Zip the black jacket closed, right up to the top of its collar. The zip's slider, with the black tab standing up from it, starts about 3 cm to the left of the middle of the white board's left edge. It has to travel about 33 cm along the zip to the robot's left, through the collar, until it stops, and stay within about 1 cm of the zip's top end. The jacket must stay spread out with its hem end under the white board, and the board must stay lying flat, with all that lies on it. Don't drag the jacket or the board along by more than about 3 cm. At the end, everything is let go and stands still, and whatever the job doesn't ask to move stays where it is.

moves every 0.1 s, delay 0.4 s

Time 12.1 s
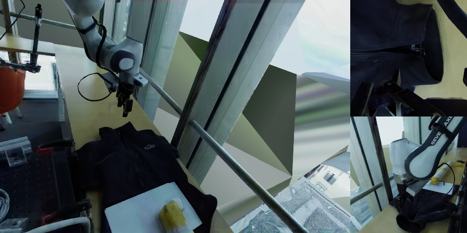C529 R466621439499600500448500585088e415486358

R502502502
R502502502
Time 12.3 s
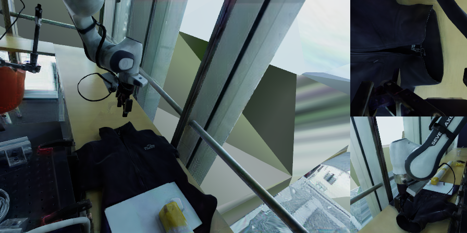C529 R466621439500600500448500585088e415485358

R501502502
R501503502
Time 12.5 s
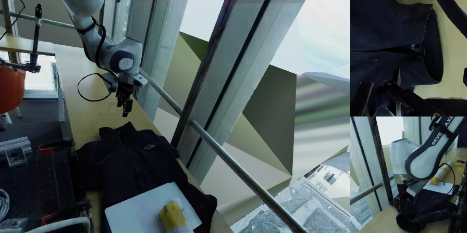C529 R466621439500600500448500585088e415486358

R501503502
R501502502
R501502502
R501501502
R501500502
R501500502
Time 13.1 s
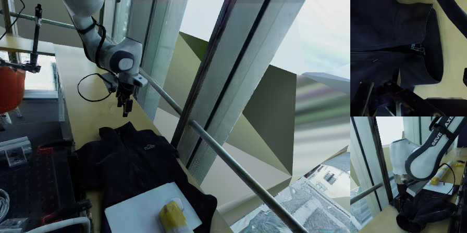C529 R466621439500600500448500585088e415486358

R501500502
hold
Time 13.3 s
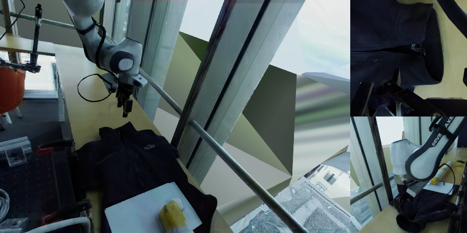C529 R466622439500600500448500585088e415486358

hold
hold
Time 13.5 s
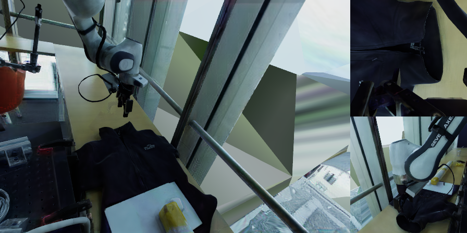C529 R466622440500600501448499585088e415486358

done
